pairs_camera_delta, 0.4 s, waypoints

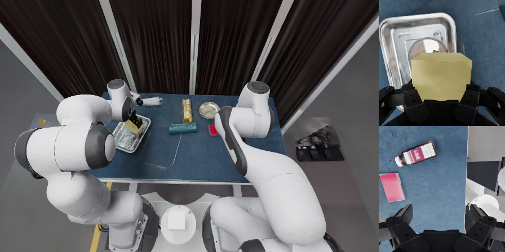R 209 49 922, -2 53 85, -5 85 -53, 85. L -312 -11 1136, -1 51 86, 89 40 -22, 57. Camera 1116, 1 -50 -87

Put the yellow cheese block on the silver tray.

L: position x=-84 y=+30 z=-19 rotation rx=+0.3 ry=-2.3 rz=-4.2 grip=-32
